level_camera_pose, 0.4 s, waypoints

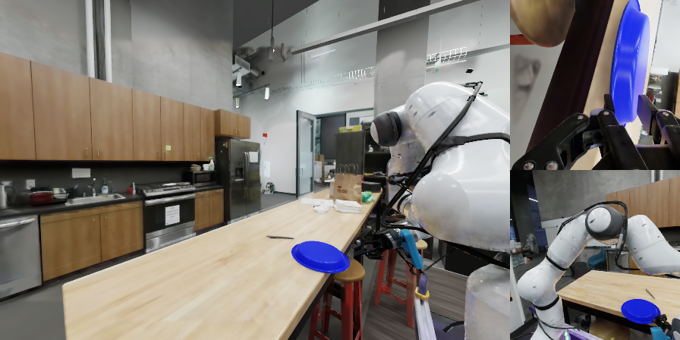R 418 363 684, -92 38 1, -38 -92 0, 30. Camera 393, 0 6 100, 100 -2 0
R605591421408538501462408500030

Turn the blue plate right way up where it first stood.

R605591421407537500463407501031
